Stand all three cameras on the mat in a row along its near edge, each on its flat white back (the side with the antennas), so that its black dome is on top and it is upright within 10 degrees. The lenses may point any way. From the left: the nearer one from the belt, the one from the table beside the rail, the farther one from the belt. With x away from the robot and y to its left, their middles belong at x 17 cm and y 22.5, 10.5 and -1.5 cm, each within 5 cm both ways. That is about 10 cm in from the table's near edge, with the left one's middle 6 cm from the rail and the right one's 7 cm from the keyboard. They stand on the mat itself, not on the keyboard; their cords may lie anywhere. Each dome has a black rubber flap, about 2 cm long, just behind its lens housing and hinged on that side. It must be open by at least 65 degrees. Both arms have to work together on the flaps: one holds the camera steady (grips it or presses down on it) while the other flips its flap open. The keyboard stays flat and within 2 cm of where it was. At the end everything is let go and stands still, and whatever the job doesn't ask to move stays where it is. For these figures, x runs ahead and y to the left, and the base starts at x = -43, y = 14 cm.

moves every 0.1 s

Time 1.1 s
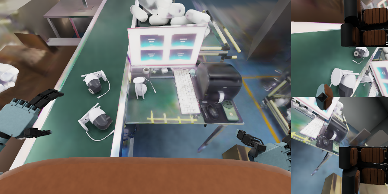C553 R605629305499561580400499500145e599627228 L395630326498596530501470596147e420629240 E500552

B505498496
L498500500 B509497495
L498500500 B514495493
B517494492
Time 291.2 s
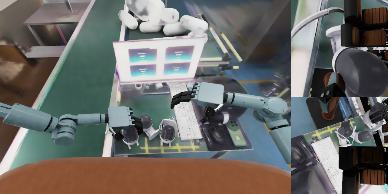C552 R549636334502599483568486428123e615622263 L475668322486598485581520555066e382583304 E500552

L500510500
L500509499
L500508499
L500507500
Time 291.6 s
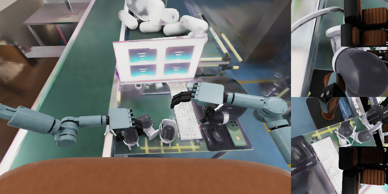C552 R549636334502599483568486428123e615622263 L475671322486598485581520555066e383585303 E500552

L500507500
L500506500
L500504500
L500504500
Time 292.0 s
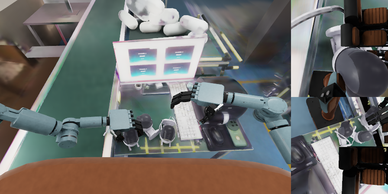C552 R549636334502599483568486428123e615622263 L475674322486598485581520555066e385587303 E500552

L500504499
L500504499
L501504500
L500503500
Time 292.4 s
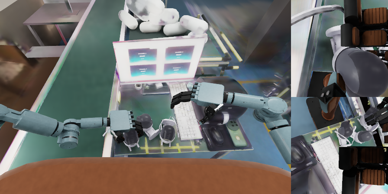C552 R549636334502599483568486428123e615622263 L475676322486598485581520555066e385589302 E500552

L500503500
L500503500
L500502500
L500502500
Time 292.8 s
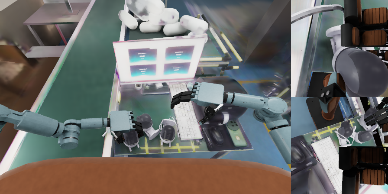C552 R549636334502599483568486428123e615622263 L475677322486598485581520555066e386590302 E500552

L500502500
L500502500
L500502500
L500502499
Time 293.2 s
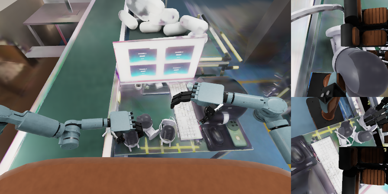C552 R549636334502599483568486428123e615622263 L475678322486598485581520555066e387590302 E500552

L500502499
L500502500
L500502500
L500502500
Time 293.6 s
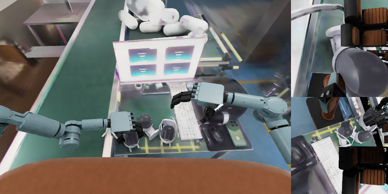C552 R549636334502599483568486428123e615622263 L475679322486598485581520555066e387591301 E500552

hold
hold
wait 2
L500501500501499500490
L500502500
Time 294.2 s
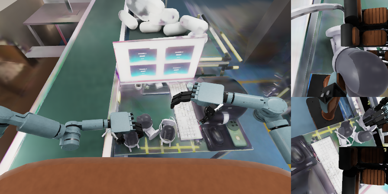C552 R549636334502599483568486428123e615622263 L475680322485598486581520556066e387592301 E500552

hold
L500502500
L500503500
L500503500
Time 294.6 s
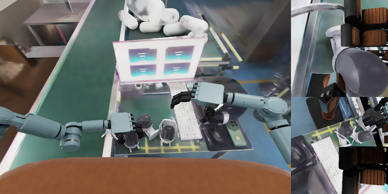C552 R549636334502599483568486428123e615622263 L475680322486598486581520556066e387592301 E500552

L500502501
L500502501
L500502500501500501490
L500502500
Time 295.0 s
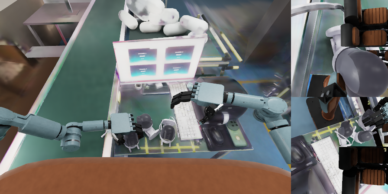C552 R549636334502599483568486428123e615622263 L475681322485598486581520556066e388593301 E500552

L500502500
L500502500
L500502500
L500503500
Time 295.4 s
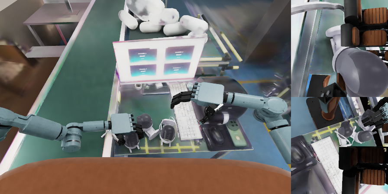C552 R549636334502599483568486428123e615622263 L475682322485598486581520556066e388593300 E500552

L500503501501499500490
L500502501
L500502500
L500500500
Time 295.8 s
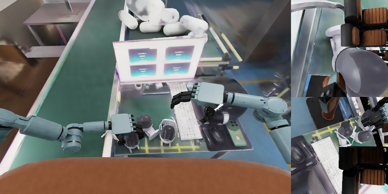C552 R549636334502599483568486428123e615622263 L476683322486598486580520556065e389594300 E500552

L500500500
hold
hold
hold
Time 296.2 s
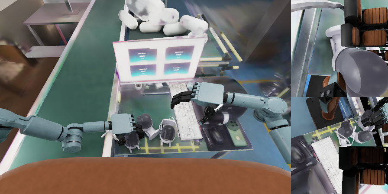C552 R549636334502599483568486428123e615622263 L476683322486598487580520556065e389594300 E500552

L499500500500500500533
L499500500500500500533
L499500500500500500540
L500500500500500500530
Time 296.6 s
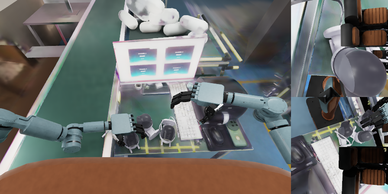C552 R549636334502599483568486428123e615622263 L476683322486598487580520556100e389594300 E500552

L500500500500500500521
L500500499500500500508
L500499500
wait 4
L500496500
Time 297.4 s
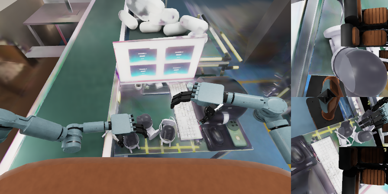C552 R549636334502599483568486428123e615622263 L476683322486598487580520556114e388594300 E500552

L501493500
L502490499
L503488498
L503486496
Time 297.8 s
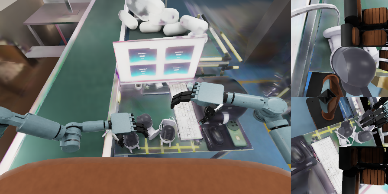C552 R549636334502599483568486428123e615622263 L476679321485598487580520556114e387592301 E500552

L503486495
L502491497
L501497500
hold
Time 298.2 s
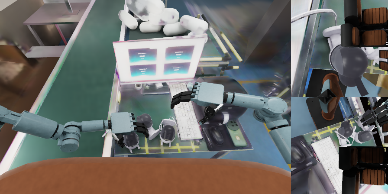C552 R549636334502599483568486428123e615622263 L477676320485598486580520556114e384589302 E500552

hold
L501490496
L502480493
L502472495
L501469497
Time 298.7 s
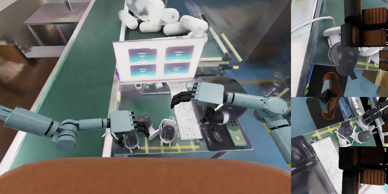C552 R549636334502599483568486428123e615622263 L478669318485598487580520556114e381585303 E500552

L497463499
L493458500
L481459502499500499506
L470463503499500500506
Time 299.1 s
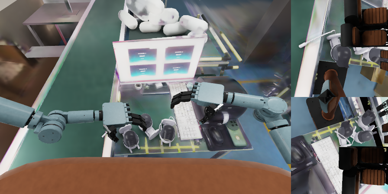C552 R549636334502599483568486428123e615622263 L474652318486598485580520556117e373573304 E500552

L463466504501500501505
L461466504
L477481504
L494495503e491500494
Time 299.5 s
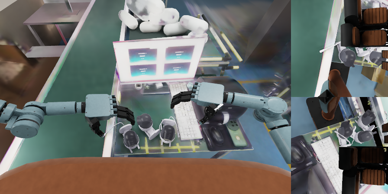C552 R549636334502599483568486428123e615622263 L460640319485598486580520556121e361561299 E500552

Le496505497
hold
hold
hold
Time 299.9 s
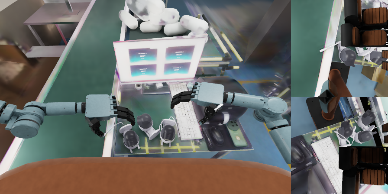C552 R549636334502599483568486428123e615622263 L460641319485598486580520556121e360562298 E500552

hold
hold
hold
hold
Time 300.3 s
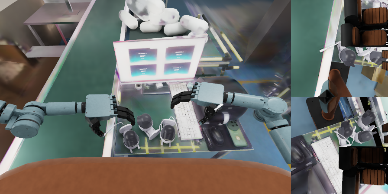C552 R549636334502599483568486428123e615622263 L461640319485598486580520556121e360562298 E500552

hold
hold
hold
hold
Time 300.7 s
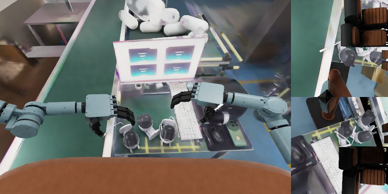C552 R549636334502599483568486428123e615622263 L461640319485598486580520556121e360562298 E500552

hold
hold
hold
hold
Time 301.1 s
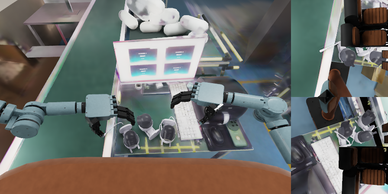C552 R549636334502599483568486428123e615622263 L461640319485598486580520556121e360562298 E500552

done
